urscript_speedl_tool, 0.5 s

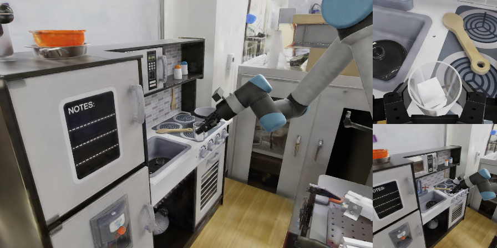R 56 388 883, -72 67 17, 24 1 97, 48. Camera 440, 0 39 92, 100 0 0

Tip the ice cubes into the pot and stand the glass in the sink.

speedl(in_tool([0.077, 0.093, -0.065, -0.09, -0.23, -0.35]), a=5)
rq_move(231)
